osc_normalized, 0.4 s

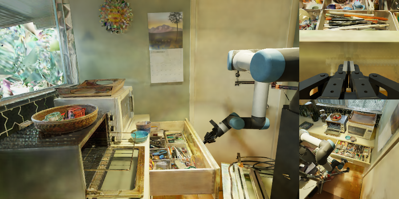R 283 -514 -83, 76 9 -65, 12 -99 0, 1. Camera 512 642 496, 13 -97 -21, -99 -12 -4

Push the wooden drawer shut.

[0.443, 0.053, -0.001, 0.000, 0.000, 0.000, 1.00]
